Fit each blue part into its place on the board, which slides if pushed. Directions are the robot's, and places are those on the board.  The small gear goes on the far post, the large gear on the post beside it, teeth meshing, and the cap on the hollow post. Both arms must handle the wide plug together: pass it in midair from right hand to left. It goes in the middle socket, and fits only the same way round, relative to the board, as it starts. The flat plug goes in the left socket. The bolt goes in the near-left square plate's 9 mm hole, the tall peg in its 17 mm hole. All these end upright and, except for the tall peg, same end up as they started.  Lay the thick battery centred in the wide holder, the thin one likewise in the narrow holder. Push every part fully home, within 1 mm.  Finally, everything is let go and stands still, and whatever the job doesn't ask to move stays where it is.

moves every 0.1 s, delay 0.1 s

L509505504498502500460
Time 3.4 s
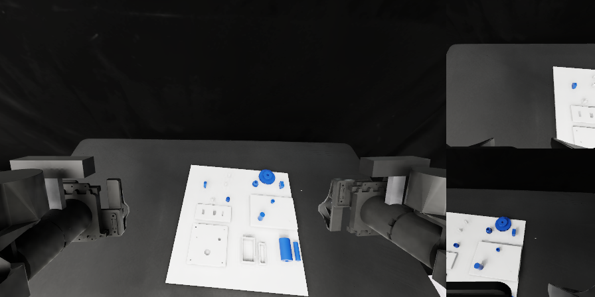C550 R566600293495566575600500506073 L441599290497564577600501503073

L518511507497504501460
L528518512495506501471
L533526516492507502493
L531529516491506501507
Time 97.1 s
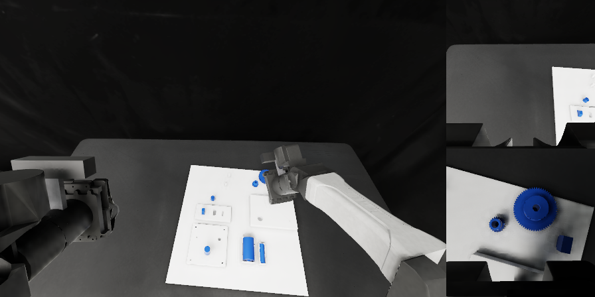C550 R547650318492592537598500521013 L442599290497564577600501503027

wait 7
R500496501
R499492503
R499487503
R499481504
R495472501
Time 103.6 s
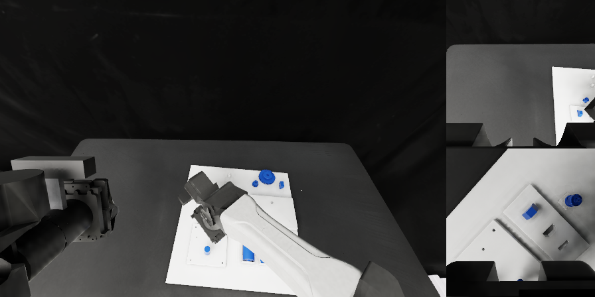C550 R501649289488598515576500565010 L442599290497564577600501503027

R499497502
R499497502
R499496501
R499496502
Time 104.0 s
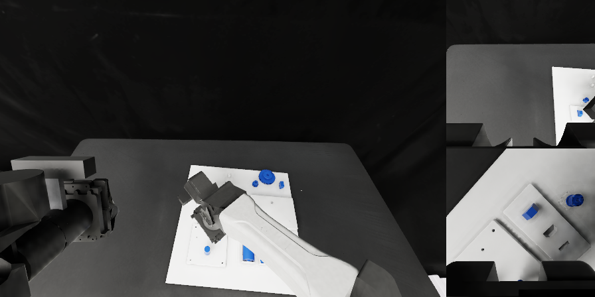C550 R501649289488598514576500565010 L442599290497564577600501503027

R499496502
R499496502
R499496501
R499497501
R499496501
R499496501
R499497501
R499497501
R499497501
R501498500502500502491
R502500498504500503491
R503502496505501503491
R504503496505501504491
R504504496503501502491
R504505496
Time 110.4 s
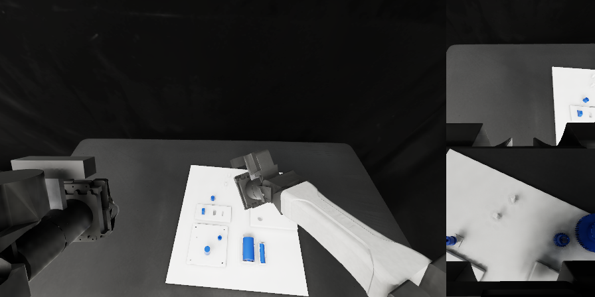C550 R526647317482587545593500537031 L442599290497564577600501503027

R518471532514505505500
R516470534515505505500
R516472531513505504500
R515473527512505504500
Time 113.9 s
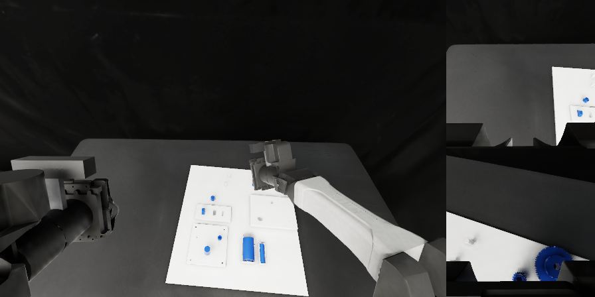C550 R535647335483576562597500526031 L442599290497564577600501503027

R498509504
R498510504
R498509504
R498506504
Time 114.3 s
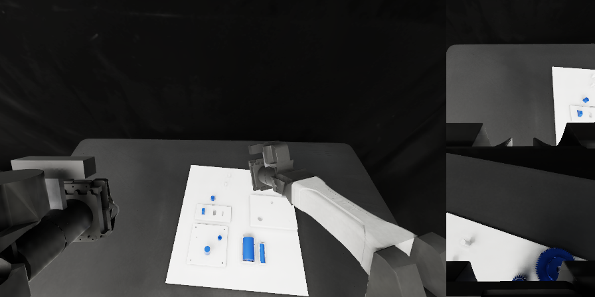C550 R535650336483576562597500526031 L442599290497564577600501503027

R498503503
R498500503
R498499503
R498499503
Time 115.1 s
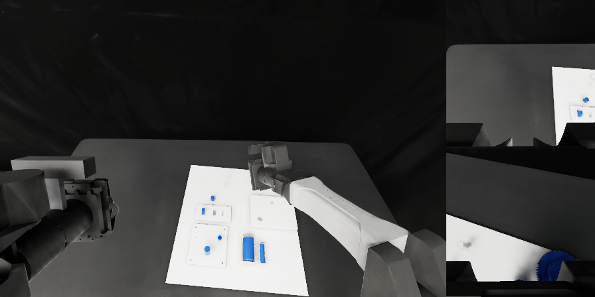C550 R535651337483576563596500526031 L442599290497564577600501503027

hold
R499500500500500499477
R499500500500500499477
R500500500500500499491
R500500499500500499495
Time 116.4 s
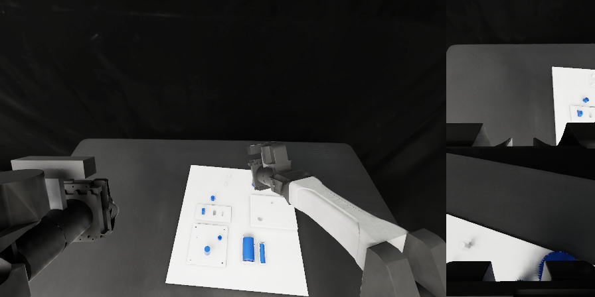C550 R534651337482576562596501527013 L442599290497564577600501503027

R490461503501499500490
R480447509505497501490
R466454515508495503490
R459470515508493503490
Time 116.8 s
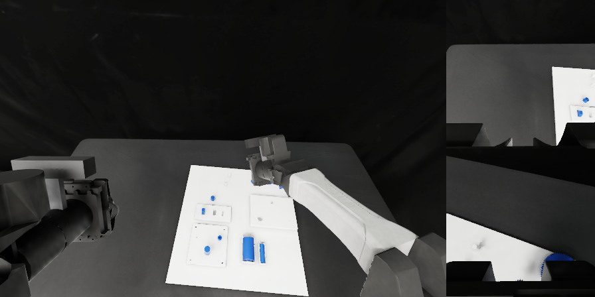C550 R529640338480576562595501530013 L442599290497564577600501503027

R463488510505494502490
R468506507501495501490
R475514506500496500490
R480512507500497500490
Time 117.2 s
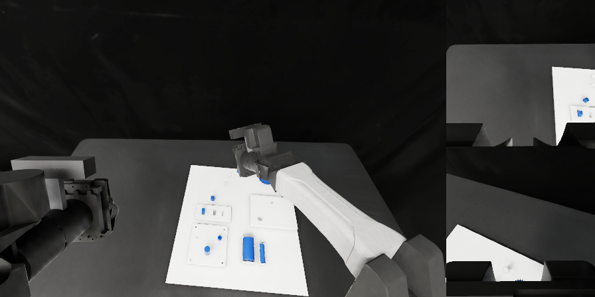C550 R517638341474572564593501537013 L442599290497564577600501503027

R482505507502497501490
R486499507503498501490
R491500505
R494504504
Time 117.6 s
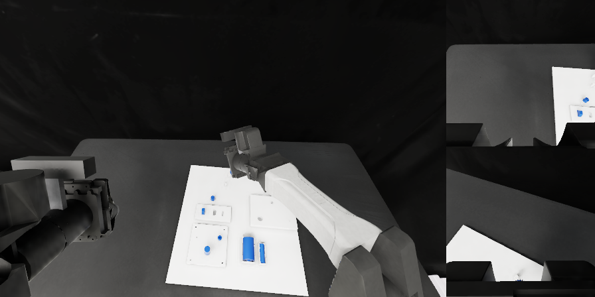C550 R512639343472571564592501539013 L442599290497564577600501503027

R496508503
R497511502
R497511501500499500490
R497512500
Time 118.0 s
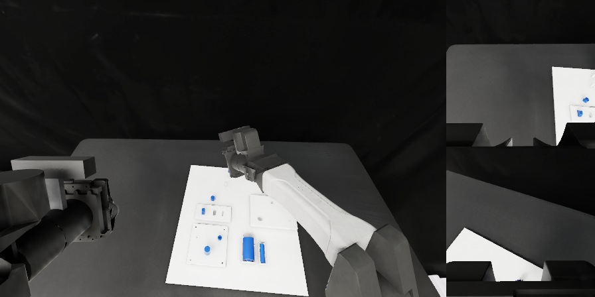C550 R511640344471570566592501539013 L442599290497564577600501503027

R498512498
R499513497
R500513496
R500512496
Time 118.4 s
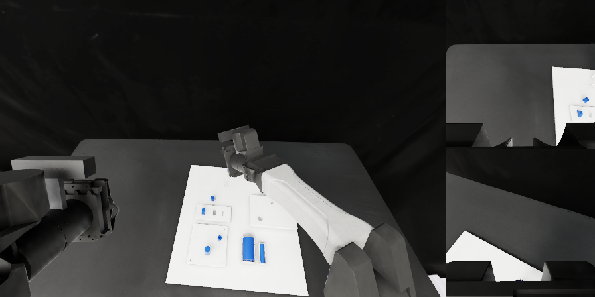C550 R511641345471569566592501540013 L442599290497564577600501503027

R500510496
R500510496
R501510496
R501509496
R501507497
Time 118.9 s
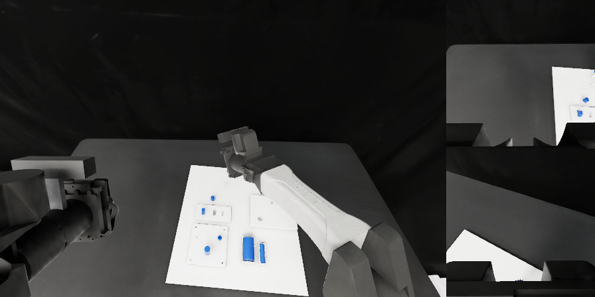C550 R510642344471570566592501540013 L442599290497564577600501503027

R501504498
hold
hold
hold
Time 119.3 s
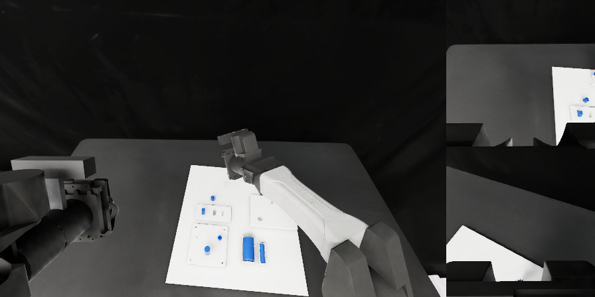C550 R511644344472571565592501540013 L442599290497564577600501503027

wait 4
R500502500
R500504500
R500506499
R500506499
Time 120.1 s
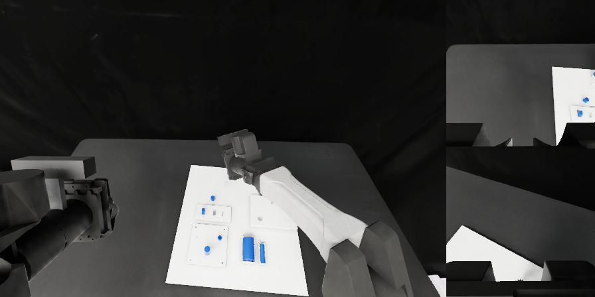C550 R511645344471570565592501540013 L442599290497564577600501503027

R500506500
R500505500
R500505501
R500507501498500499490
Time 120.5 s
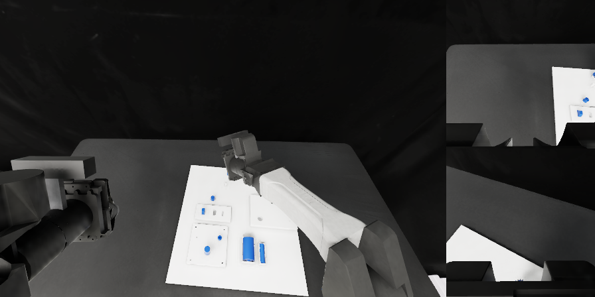C550 R511645344471570565592501540013 L442599290497564577600501503027

R499507501497500498490
R499506503496500498490
R499504503497500499490
R498504503
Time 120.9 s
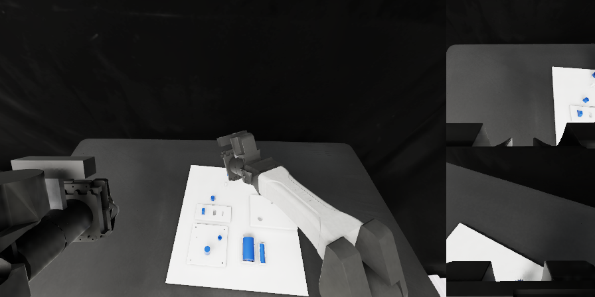C550 R511646344472572564592501540013 L442599290497564577600501503027

R499504502
R500503502
R500503502
R500503502
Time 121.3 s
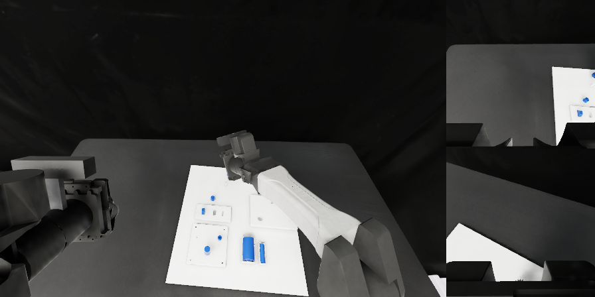C550 R510647344472572563592501540013 L442599290497564577600501503027

R500502501
hold
R500497501
R500497501
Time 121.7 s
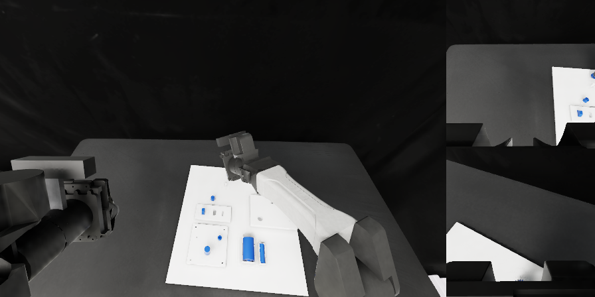C550 R510648344473573563592500540013 L442599290497564577600501503027

R500497501
R500497501
R500497501
R502500502499501499490
R503503503
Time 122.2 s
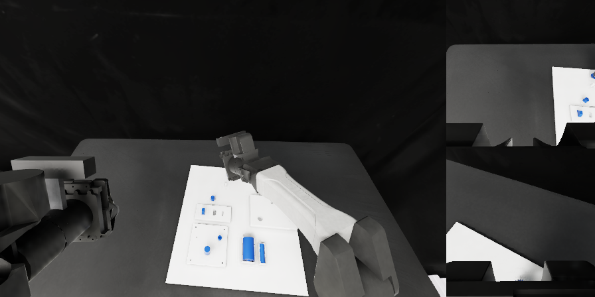C550 R510648344473574562592500540013 L442599290497564577600501503027

R504505503498501499490
R504507503
R503508503
R502509502
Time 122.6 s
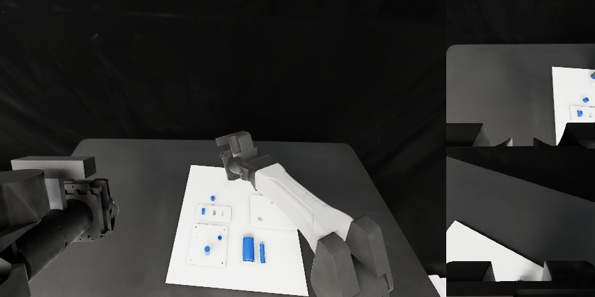C550 R510649345473575561592500540013 L442599290497564577600501503027

R502509501499501499490
R502508501
R503506501
R503504501
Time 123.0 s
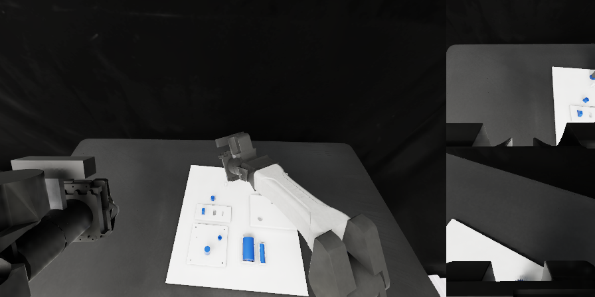C550 R510651345474576560592500540013 L442599290497564577600501503027

R503504501
R503504501
R503504501
R502504501
R502503501
R501503500
R501503500
R501504500
R501503500
R500503500
R500503500
R501503500
R501503500
R501503500
R500501500499500500521
R499499500499500500521
R499492501500500500519
R498477504
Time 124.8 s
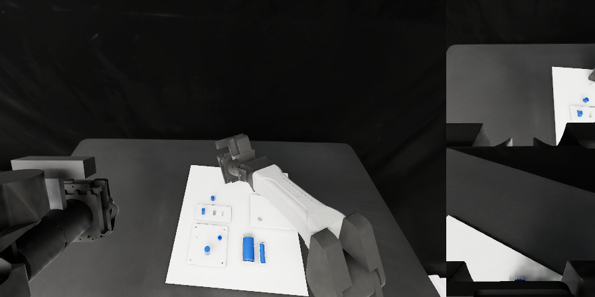C550 R511653344474577559592500540035 L442599290497564577600501503027

R498467505
R498458506504500502500
R508448505504501502517
R517442503504503502517
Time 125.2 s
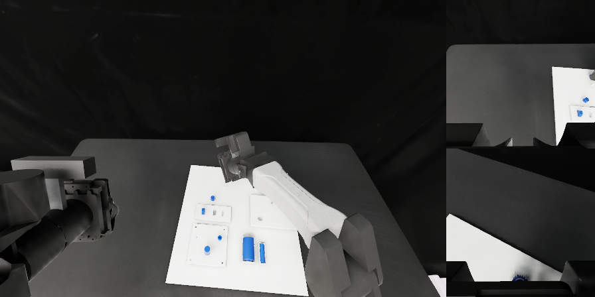C550 R511651343476579556592500540039 L442599290497564577600501503027

R531449503504505502507
R539451504505507503500
R542451502506508503500
R543455497505508502500
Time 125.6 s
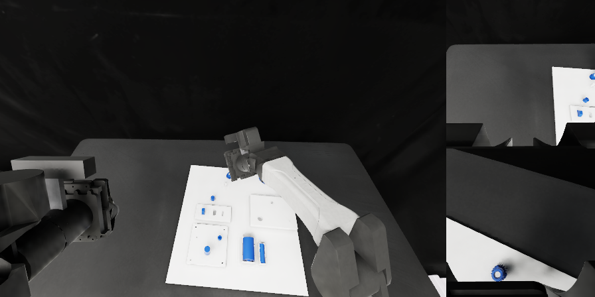C550 R521649343481582554594500534050 L442599290497564577600501503027

R541461494504508502500
R539465493503507501500
R535466494503507501500
R531465495504506501500
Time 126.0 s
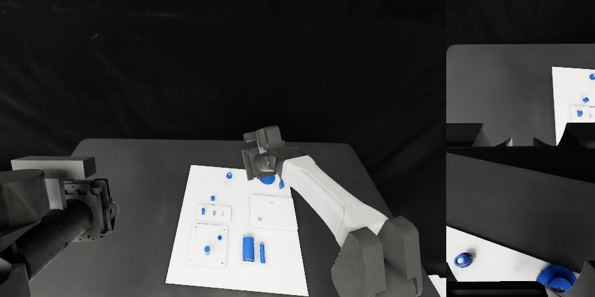C550 R536648342487584553597500524050 L442599290497564577600501503027

R525464495504505501500
R520463496505504502500
R516464496505503502500
R511464497506502502500
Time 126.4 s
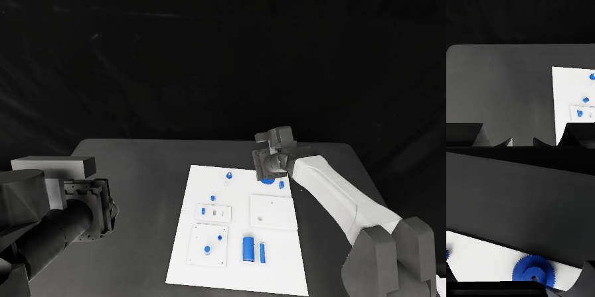C550 R543648341490585551598500520050 L442599290497564577600501503027

R507466498506501501500
R505468500506501501500
R505470501506501501500
R507472502506501501500
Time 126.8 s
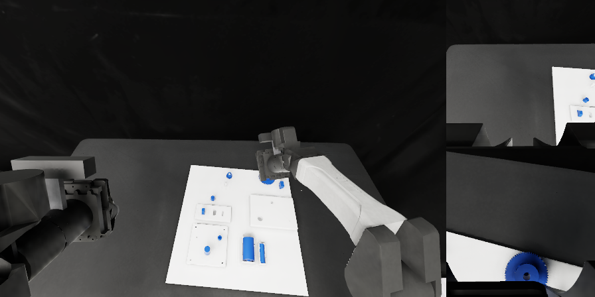C550 R545648341490585551598500518050 L442599290497564577600501503027

R508475502506502501500
R507475502506501501500
R505475501505501501500
R503474501505500501500
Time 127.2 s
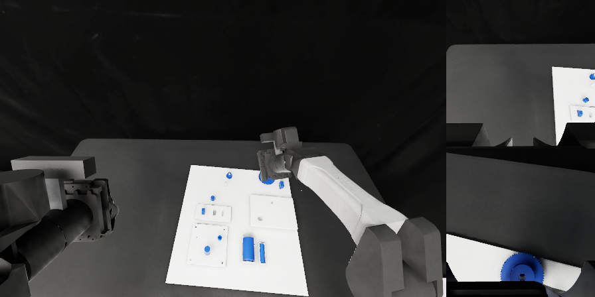C550 R547649341491585551599500517050 L442599290497564577600501503027

R502473501506500501500
R502474501506500501500
R502473500505500501500
R502473500505500501500
R501473502505500501500
